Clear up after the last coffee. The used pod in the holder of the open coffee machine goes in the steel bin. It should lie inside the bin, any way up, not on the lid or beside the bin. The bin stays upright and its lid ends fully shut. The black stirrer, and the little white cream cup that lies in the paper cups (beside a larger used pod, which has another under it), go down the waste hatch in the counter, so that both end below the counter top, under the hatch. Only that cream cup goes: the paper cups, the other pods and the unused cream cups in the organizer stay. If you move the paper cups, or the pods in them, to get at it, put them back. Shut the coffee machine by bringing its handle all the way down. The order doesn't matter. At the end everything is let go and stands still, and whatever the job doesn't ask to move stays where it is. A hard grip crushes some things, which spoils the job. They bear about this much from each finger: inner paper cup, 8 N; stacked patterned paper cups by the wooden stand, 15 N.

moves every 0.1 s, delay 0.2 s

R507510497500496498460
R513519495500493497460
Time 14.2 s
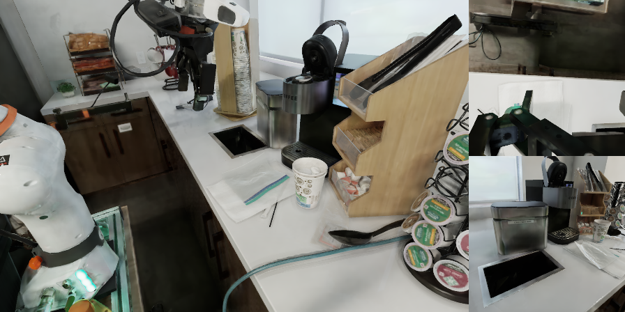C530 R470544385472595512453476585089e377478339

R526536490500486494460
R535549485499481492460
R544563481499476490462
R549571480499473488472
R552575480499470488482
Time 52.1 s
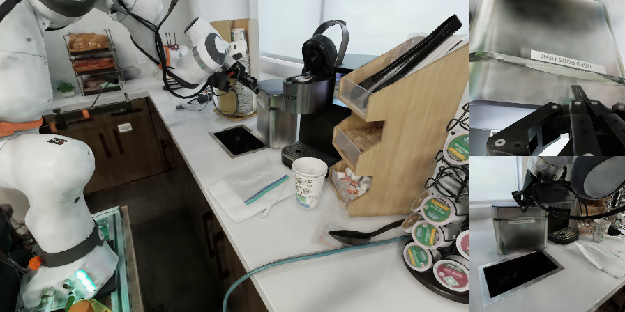C530 R517571497559573534451499587000e414486389

R515459496500500498500
R524453497500500497500
R532451498500500497500
R540456500500500497500
R545462502499500497500
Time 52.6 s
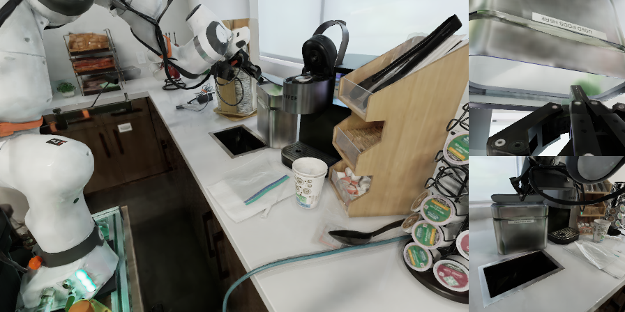C530 R525556498563569536451498587000e416486388

R546474505499499497500
R546484508499499497500
R543494510498499497500
R541500511499500498500
R536502511499499498500
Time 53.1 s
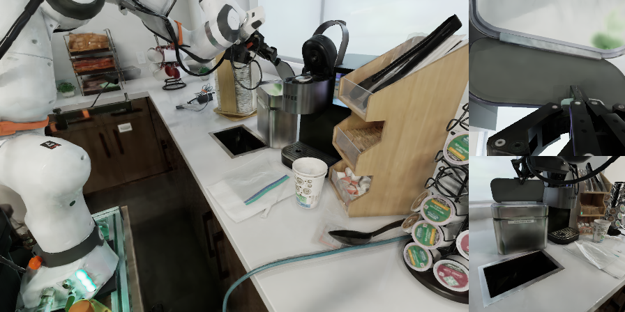C530 R541546499566565538451499587000e421490391

R533502511
R523501508
R514500506
R507500504
R502500503
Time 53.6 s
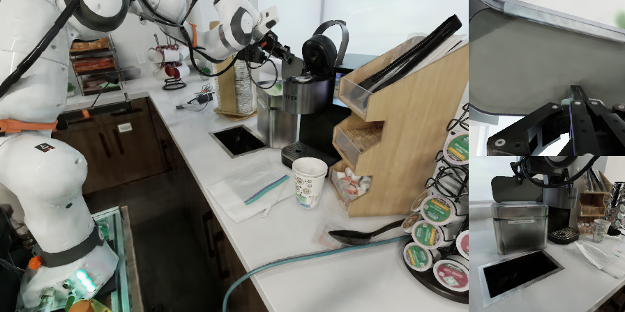C530 R550547501568563538452500588000e426494395

R500500502
hold
hold
hold
hold
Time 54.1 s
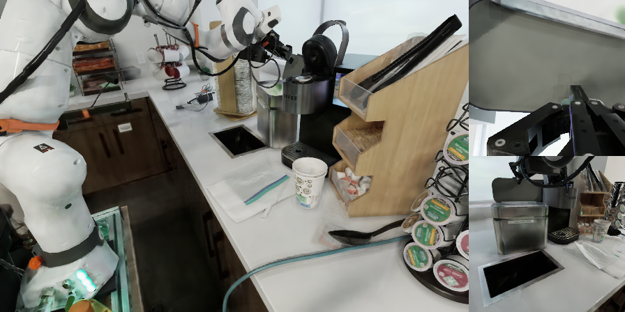C530 R550546502567564538450500587000e427495396

hold
hold
hold
hold
R491495492500501500540
R482491485500501500540
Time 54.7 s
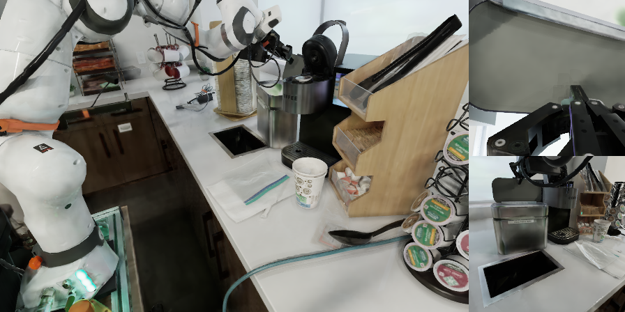C530 R550547502566565538451500587002e426494395

R467483470500501500540
R452477456499501501540
R445473438497500508540
R441473424494500514532
R446475408488499524522
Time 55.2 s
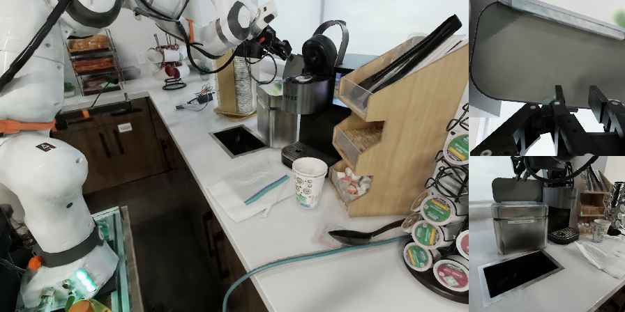C530 R544541496567565537451502587042e422489389

R449476400484498531512
R463483406484496531500
R479490415486496528500
R502504432490497519500
R520516446493499512500
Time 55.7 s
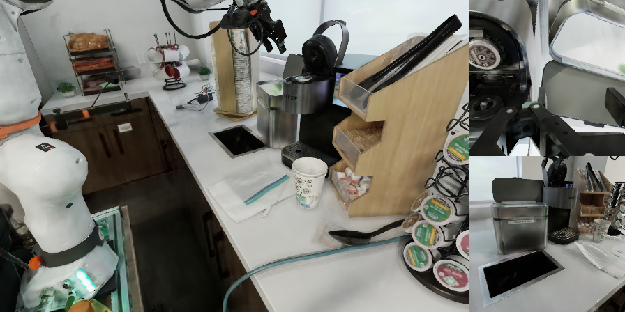C530 R530531463539589523449501586065e414480372

R534525458496500506500
R541530464497501503500
R538527471
R534521477
R524511487
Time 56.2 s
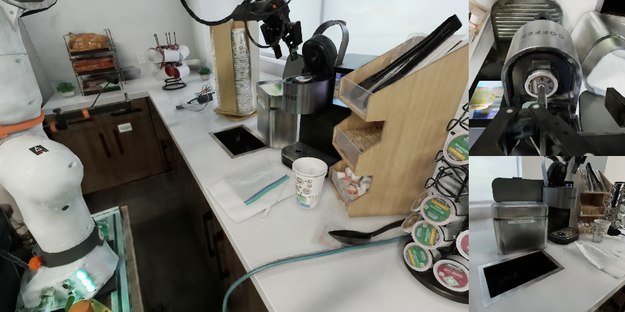C530 R538538445528594518447500585065e417480370

R517504493
R511500497501502497500
R509499498501502497500
R508499497501502497500
R508500497501502498500
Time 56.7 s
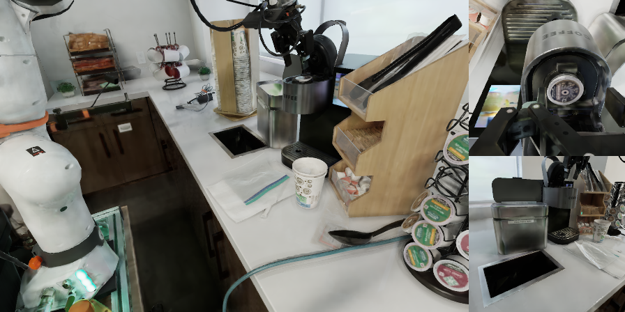C530 R542541442527595517447500585065e420482372

R507501497
R504502498
R502502499
hold
R498501501
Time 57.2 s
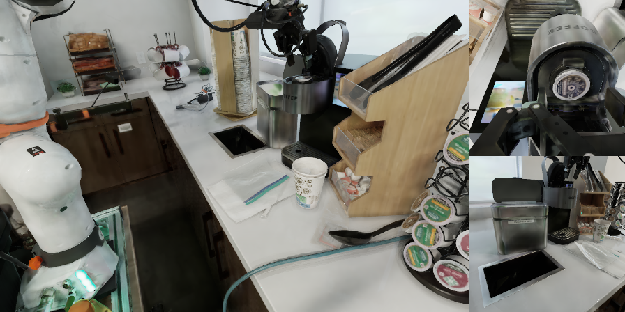C530 R545541442529594517448501585065e420482372

R498500501
R498500501
hold
hold
hold
hold
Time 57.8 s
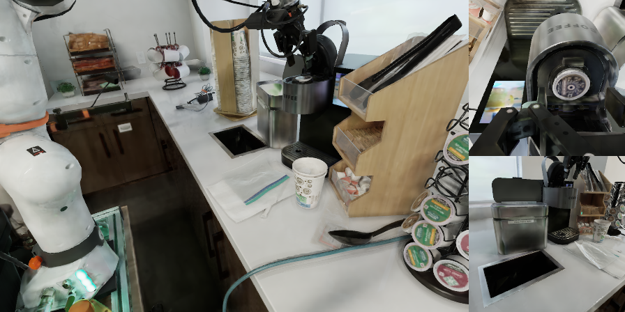C530 R545541442529594518448500586065e421482373

R500502501
R502505502
R503506502
R504507503
R506508504
R506507504
R507507504
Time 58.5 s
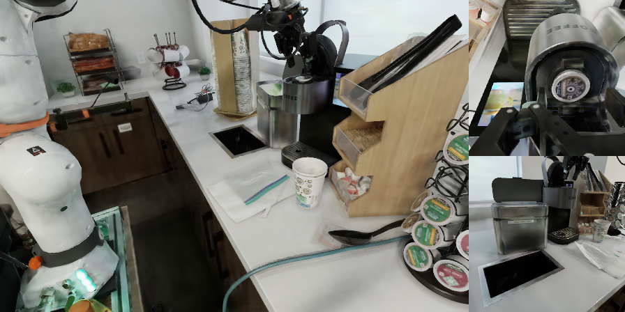C530 R545543443529594518449500586065e421482373

R507506504
R507505503
R508505503
R509506503
R509505503
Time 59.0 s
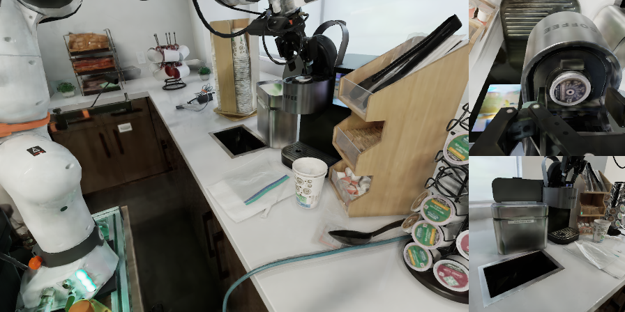C530 R546546444529594518449500586065e422483375

R509506503
R510506503
R509505502
R509506502
R509506501
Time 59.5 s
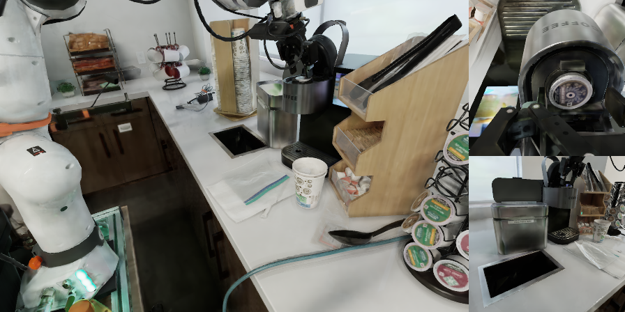C530 R547548445529594518449500586065e423484376

R508506501
R508507500
R507508500
R506507499
R505507499
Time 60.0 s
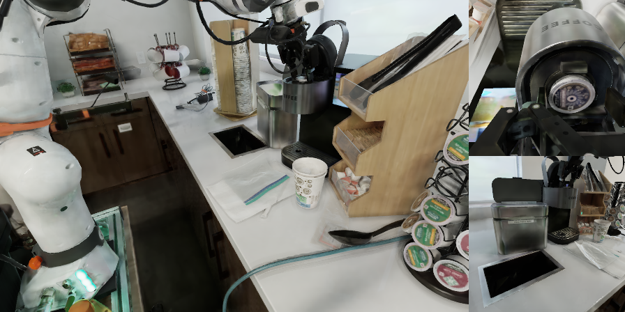C530 R548551446529594517450500586065e424485377

R504508498
R504509498
R503510498
R503513498
R502516497
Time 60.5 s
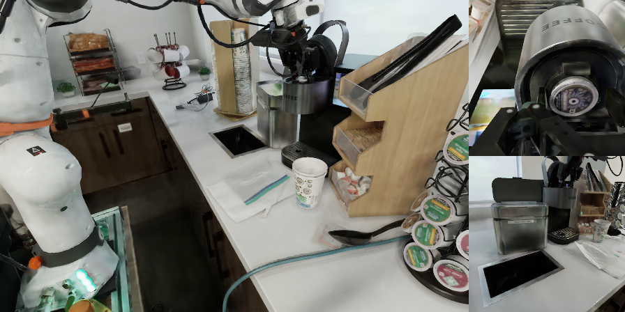C530 R549552446530594517450500586065e424485378

R500500500500500500500
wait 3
R500499500500500500460
R500499500500500500460
R500498500500500500460
R499500500500500501460
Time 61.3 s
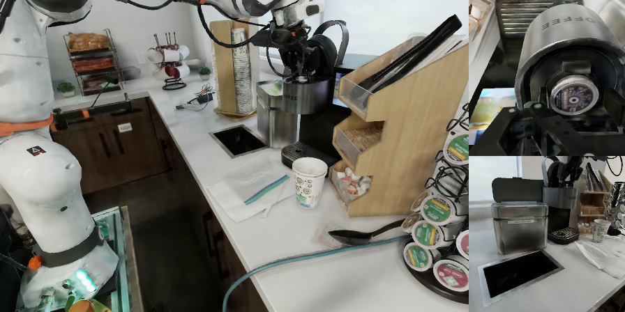C530 R549551446531594518450500586051e424485378

R498501499499500501460
R499501499499500501460
R499501499499500501460
hold
hold
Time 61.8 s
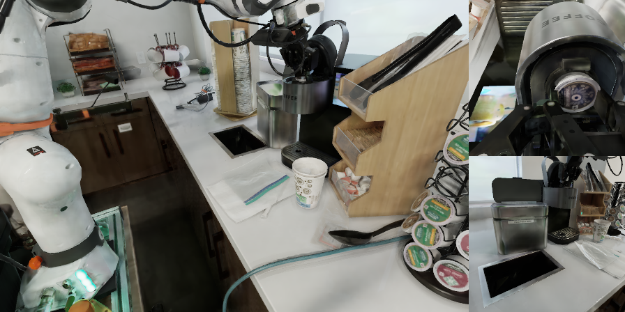C530 R549551446531593518450500587042e424485377

hold
hold
R499501499
R499501498
R499501498
R499501498
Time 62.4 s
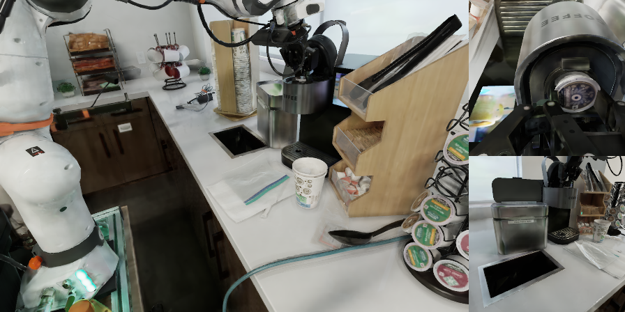C530 R549551446530594518450499586042e424485377

hold
hold
hold
hold
R501492499
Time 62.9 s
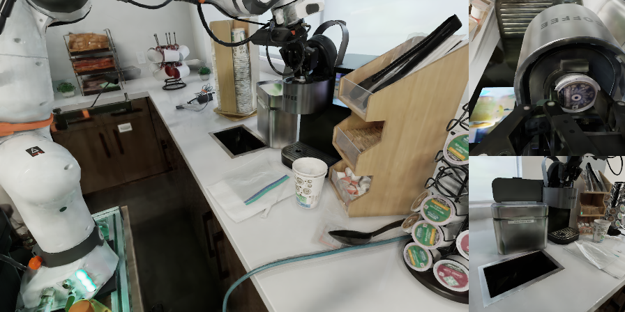C530 R548551446530594517450500586042e424485377

R501484499
R500474499
R500464500
R495455504
R490449506
R474455522
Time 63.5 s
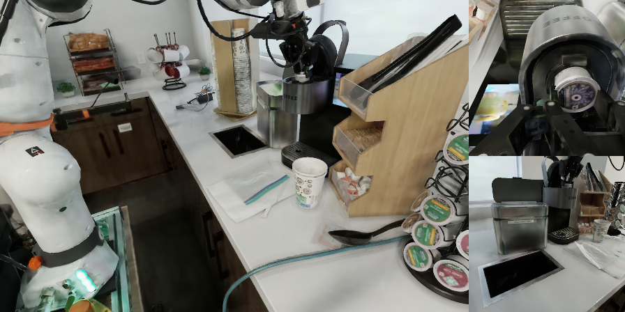C530 R548545445529594516450501587042e424485377

R460464537503500498490
R456482559505504496490
R457496574507508494490
R468511582510513492490
R480521586513516489490
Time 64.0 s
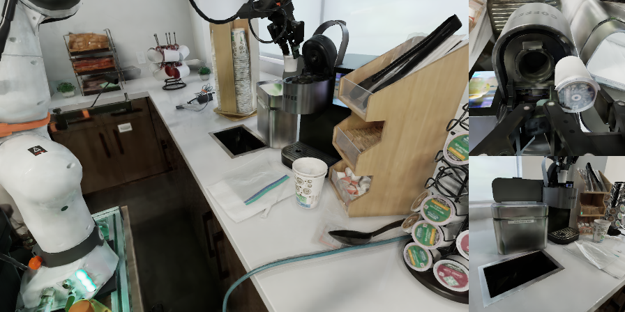C530 R535535462532593516455500589042e421484379

R491530581514517489490
R498535575513516491490
R504540559510512495490
R508542546507508498490
R513543532505505501490
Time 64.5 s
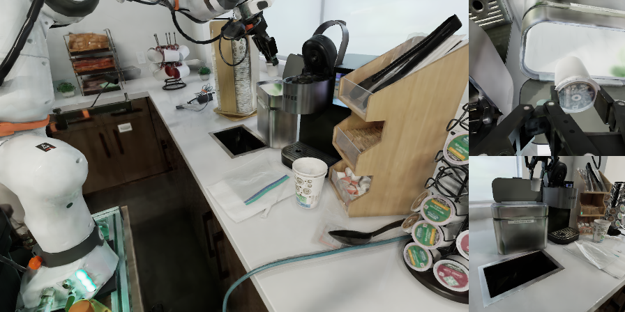C530 R530547487543588519472493596042e420488387

R515544525504502504490
R516544521504501506490
R516543519504500507490
R516538518504498505490
R515534517503497504490
